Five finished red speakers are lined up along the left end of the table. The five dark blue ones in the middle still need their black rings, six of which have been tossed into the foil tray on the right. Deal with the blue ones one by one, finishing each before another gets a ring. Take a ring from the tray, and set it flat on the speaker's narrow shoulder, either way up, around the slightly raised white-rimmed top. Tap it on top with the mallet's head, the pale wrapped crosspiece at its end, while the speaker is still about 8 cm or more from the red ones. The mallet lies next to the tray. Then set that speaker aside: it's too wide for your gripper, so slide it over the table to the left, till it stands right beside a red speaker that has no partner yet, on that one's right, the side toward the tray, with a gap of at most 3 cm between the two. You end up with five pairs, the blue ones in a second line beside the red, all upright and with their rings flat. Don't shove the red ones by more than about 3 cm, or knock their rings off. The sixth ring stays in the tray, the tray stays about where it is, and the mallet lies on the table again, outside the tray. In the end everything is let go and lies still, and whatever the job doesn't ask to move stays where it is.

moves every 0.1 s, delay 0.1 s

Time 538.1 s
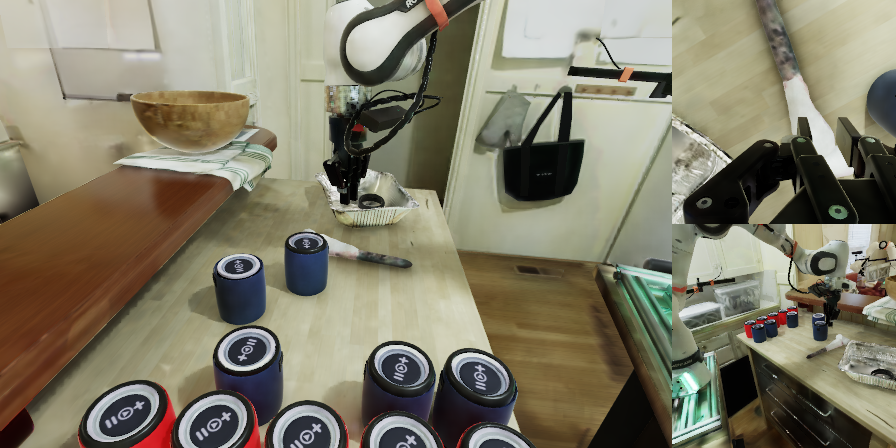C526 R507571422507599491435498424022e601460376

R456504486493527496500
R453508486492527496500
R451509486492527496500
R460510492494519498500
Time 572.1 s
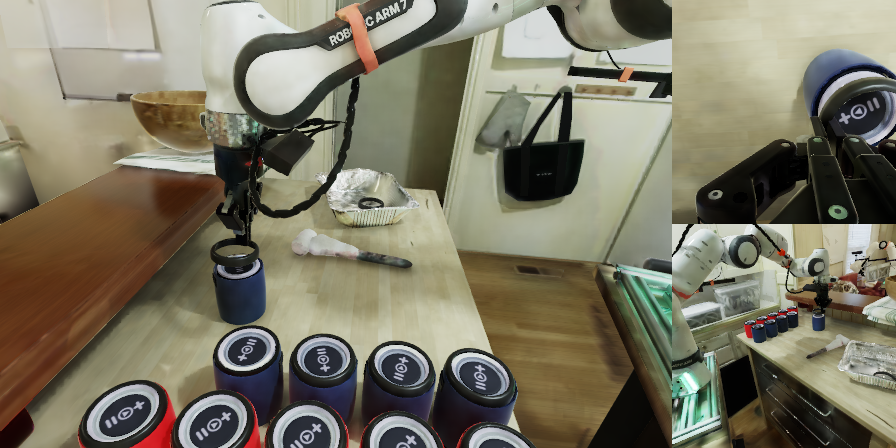C526 R462578385497600503482502402004e579483364

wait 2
R501498500
R501498500
R501498500
R500498500
R500501500503500500496
R500505500505500500496
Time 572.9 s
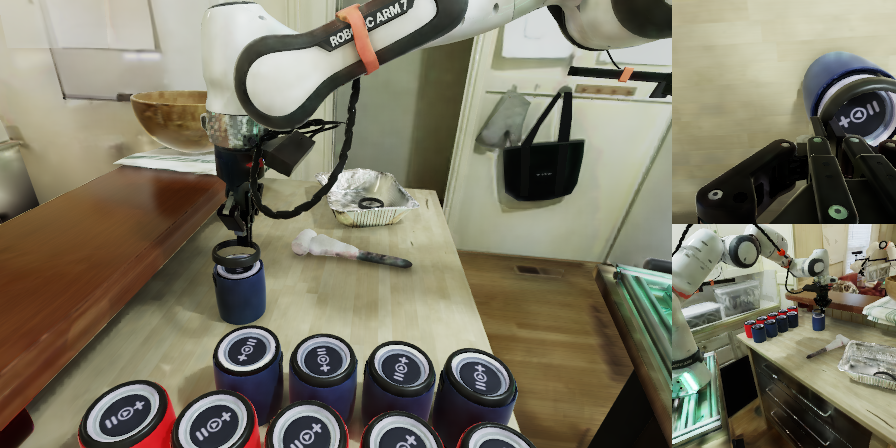C526 R462578385497600502482502402004e579483364

R500506500506500500496
R499508501505500500496
R499509503504500500496
R499507505503500500497
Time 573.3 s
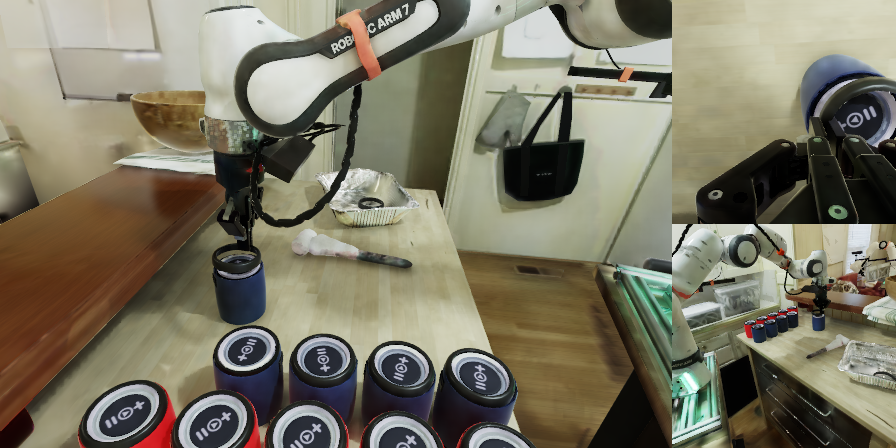C526 R462580384498600504482504402004e579483363

R498508506503500500497
R497510506503500501497
R496509505503500501497
R496508504503500501497
